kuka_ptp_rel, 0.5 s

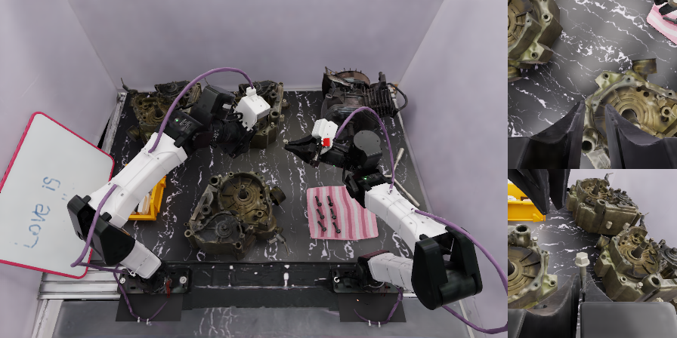R joints 18 68 37 33 -52 -14, 300 -78 263, 36 93 1, 89 -35 29, 4. L joints -38 88 94 -51 10 15, 299 47 267, 45 -56 -70, -81 -58 -6, 19. Camera -183 18 949, 51 0 -86, 0 -100 0

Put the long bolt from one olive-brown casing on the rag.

R: PTP_REL {A1 -1.75, A2 -10.89, A3 -0.07, A4 -27.03, A5 11.51, A6 0.09}
R: GRIP(0.0)
L: PTP_REL {A1 0.43, A2 12.65, A3 11.93, A4 -18.54, A5 -4.32, A6 8.19}
L: GRIP(18.6)
